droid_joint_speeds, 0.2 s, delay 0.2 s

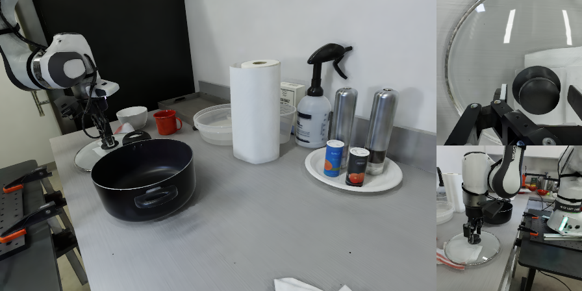R joints 18 23 5 -147 -16 173 39, 401 212 58, 5 6 -100, -1 100 6, 72. Camera 262 -668 396, 50 74 -44, 80 -59 -9

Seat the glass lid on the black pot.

[0.08, -0.01, -0.07, -0.01, -0.04, 0.01, 0.05, 0.68]
